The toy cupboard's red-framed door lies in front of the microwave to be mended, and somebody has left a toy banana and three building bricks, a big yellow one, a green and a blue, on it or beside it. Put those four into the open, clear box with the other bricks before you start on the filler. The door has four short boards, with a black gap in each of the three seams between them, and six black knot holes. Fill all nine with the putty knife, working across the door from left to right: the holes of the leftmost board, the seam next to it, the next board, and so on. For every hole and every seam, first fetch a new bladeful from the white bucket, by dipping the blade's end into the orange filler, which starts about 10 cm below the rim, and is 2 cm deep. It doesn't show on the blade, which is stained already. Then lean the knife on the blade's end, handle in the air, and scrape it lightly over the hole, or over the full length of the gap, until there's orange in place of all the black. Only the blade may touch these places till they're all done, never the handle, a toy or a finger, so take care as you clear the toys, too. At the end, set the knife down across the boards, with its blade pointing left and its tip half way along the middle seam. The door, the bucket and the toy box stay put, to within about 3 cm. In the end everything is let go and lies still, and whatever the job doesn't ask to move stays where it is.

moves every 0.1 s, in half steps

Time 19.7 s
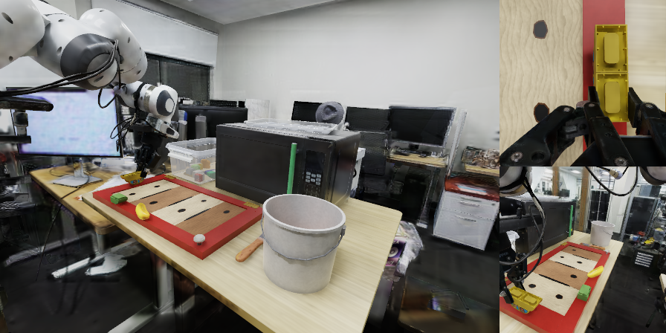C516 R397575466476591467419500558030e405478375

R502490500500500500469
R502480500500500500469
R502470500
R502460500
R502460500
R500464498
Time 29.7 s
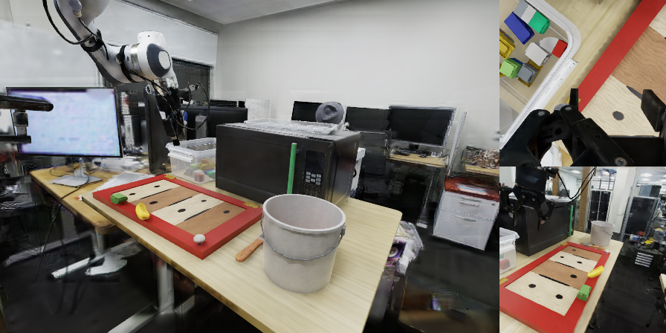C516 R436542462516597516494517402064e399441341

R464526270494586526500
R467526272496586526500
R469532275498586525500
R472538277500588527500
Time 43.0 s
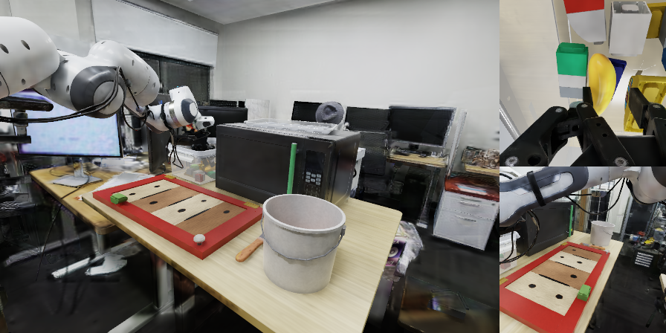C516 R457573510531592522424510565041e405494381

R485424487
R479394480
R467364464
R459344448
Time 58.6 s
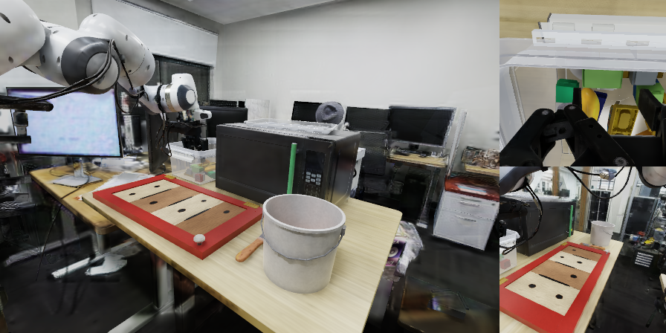C516 R446565499515598511420505559059e404481377

R469348452
R471352427497498503481
R477364407498496502481
R492406375500490500484
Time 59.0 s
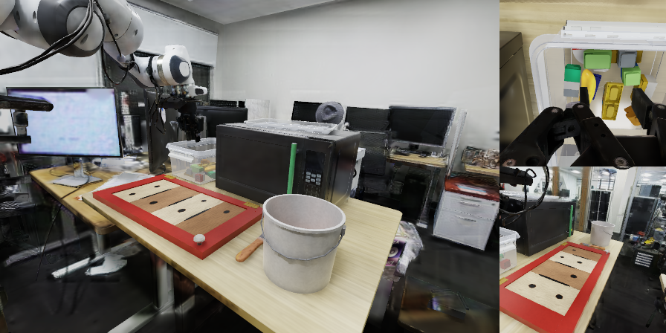C516 R442542493515598513419504559043e402465368

R506444353504486499493
R519486332507482496500
R529512313511480495500
R530530300513480495500
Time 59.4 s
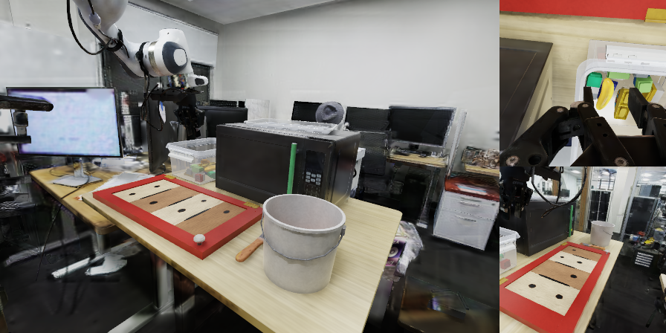C516 R448536474515597521415501553040e399447351

R528542291511480495500
R526546291513482493500
R531534302516484490500
R538520315518488488500
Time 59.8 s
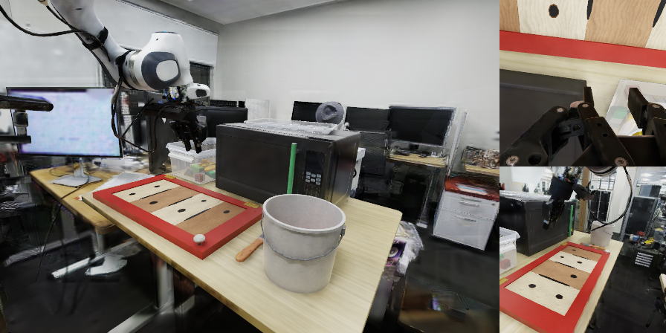C516 R454545445514595530411498546040e391436334

R542512324519490485500
R548510333519492483500
R553510338521494483500
R561510343521496483500
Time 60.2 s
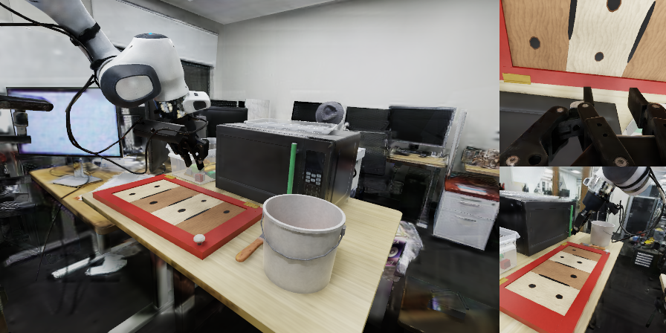C516 R460550421517591538411498545040e382432326

R562510357521498483500
R546500405515496486500
R547502418515496486500
R534492459514496489500
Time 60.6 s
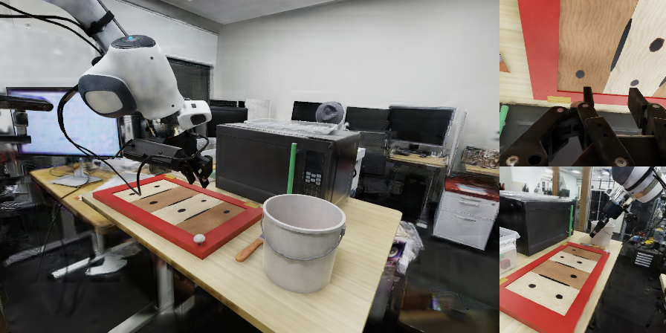C516 R468555396523587544412499548040e379431321

R546500442516498488500
R563510426520502487500
R581520404523504484500
R591528412524506486500
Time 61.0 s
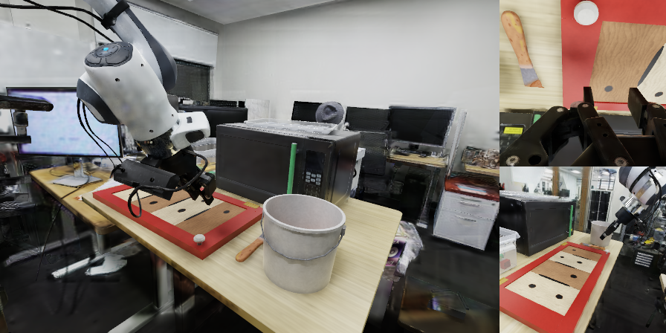C516 R474560379530582549415500553040e381431319

R598534426522506487500
R601538448518508488500
R605540468515508486500
R600532490513506487500
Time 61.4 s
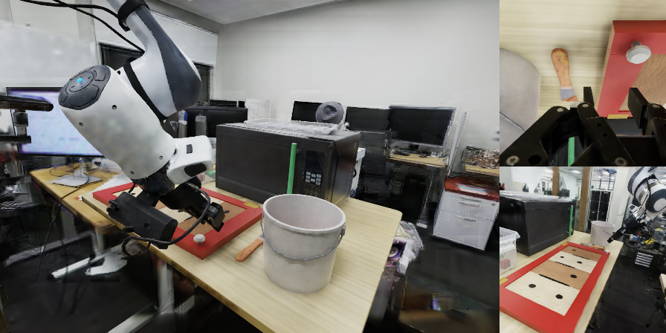C516 R482567365536577552419498559040e388432319

R593526503511504487500
R579512515508500490500
R567500524506498490500
R558490528506496490500
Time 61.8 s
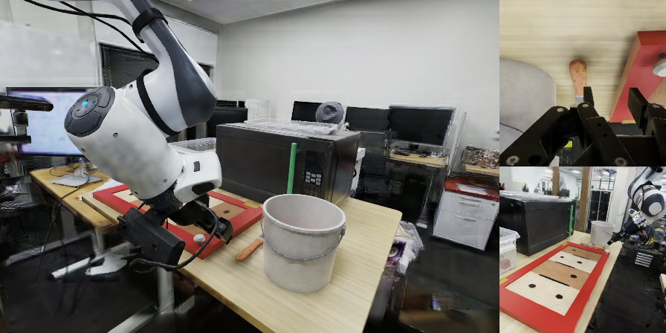C516 R486571363538576552421498561040e394433321

R552484529506496490500
R549484528506496490500
R549484528506496490500
R544488523505496493500
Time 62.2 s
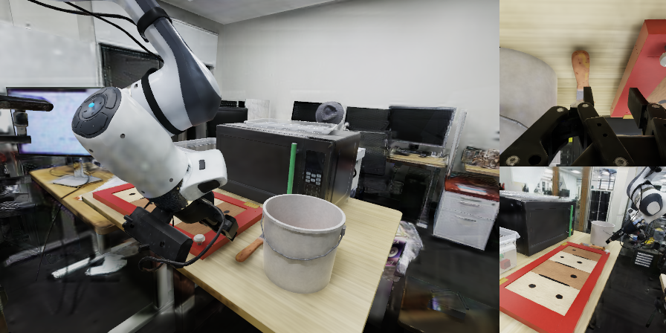C516 R489570365539575554420499560040e395434321

R532492515503498495500
R521498510
R507500505
hold
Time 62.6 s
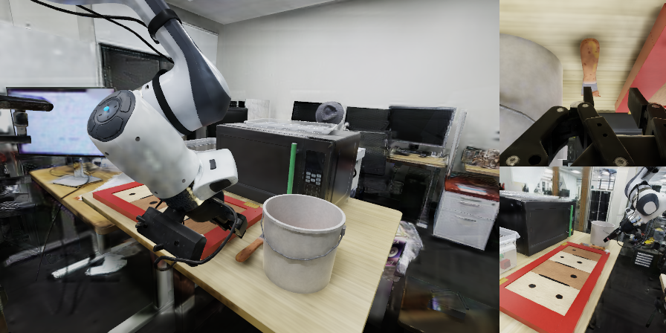C516 R493570366540573555420499560040e398435322

R496498501
R496496501
R496496501
R496496501
R496496501
R496496501
R496496501
R496496501
R496496499
R496496499
R496496499
R496496499
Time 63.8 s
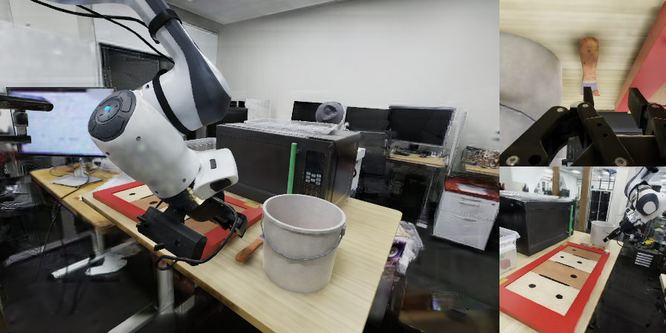C516 R493569367540573555420500559040e398435322

R495498497
R495500497
R495502497
hold
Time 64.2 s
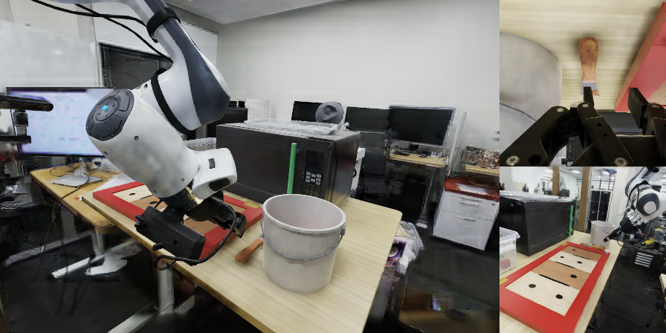C516 R493569366540573555420500559040e398435322

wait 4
R513512501500498500500
R523526503
R534542505500496498500
R547558508
R547564510498494498500
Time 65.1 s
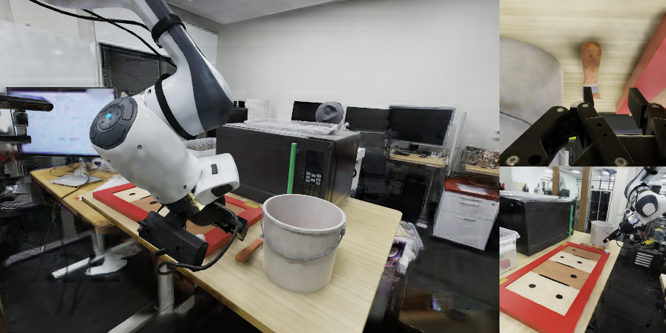C516 R494571366540573555419499559040e399436323

R546566512
R538562514
R534558515
R530554514
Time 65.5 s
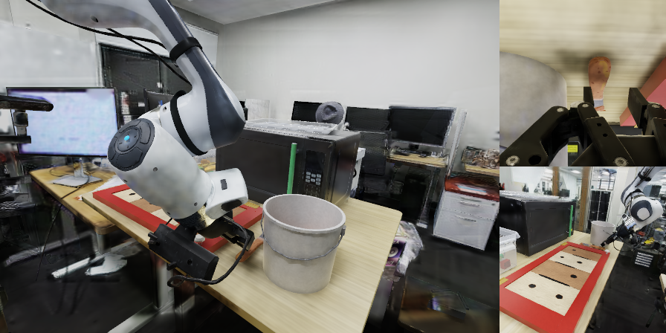C516 R497578367539574555419499558040e406439326

R526550515
R523540511
R523530509
R520522506
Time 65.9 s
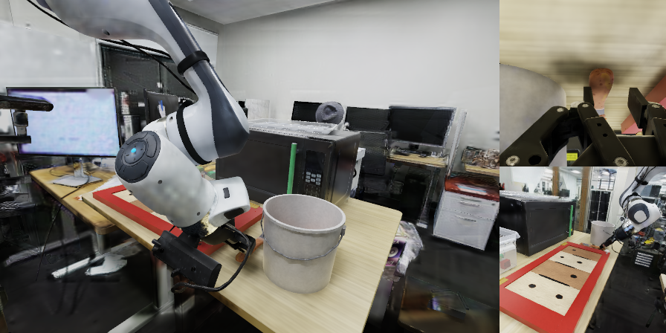C516 R498582369539574555419499558040e410441328

R520518506
R517516504
R517516504
R513516503
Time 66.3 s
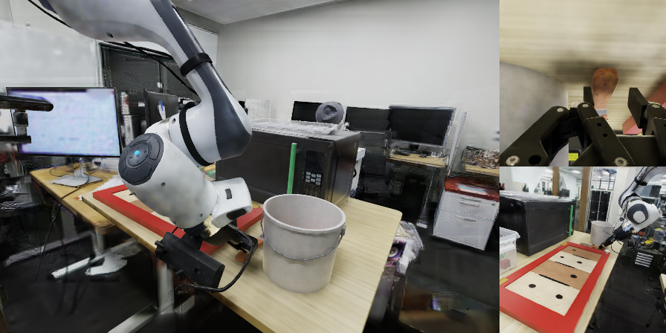C516 R499583369539573555418500558040e411442328

R511514502
R506508501
hold
hold
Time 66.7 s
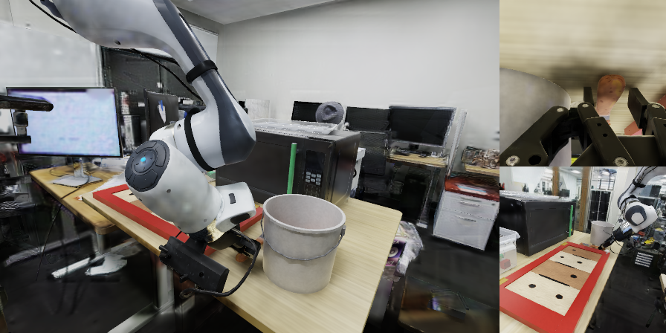C516 R500585369539574555418500557040e413444329

R498494500
R498496498
R498496498
R498496498
R498496498
R498496498
R498496498
R498496498
R498494498500500498460
R498492498500500498460
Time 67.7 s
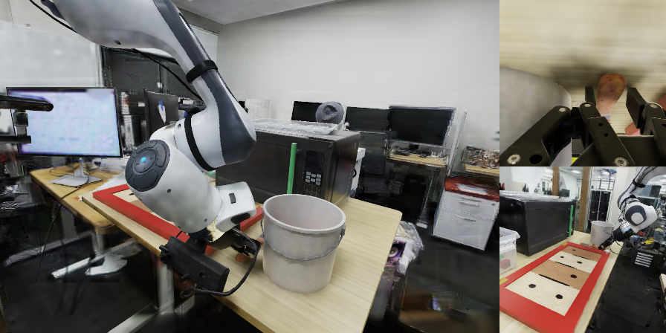C516 R500585369539573555418500557032e413444329

R496494499500500500463
R496496499500500500472
R493498497500500500476
R493498497500500500476
R493498497500500500476
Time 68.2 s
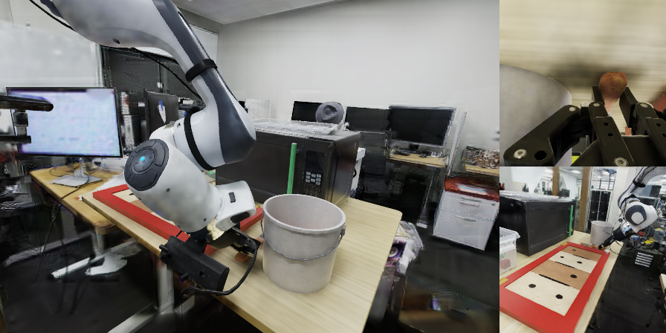C516 R500584369539573555418501557023e413443329

R496498499
hold
hold
hold
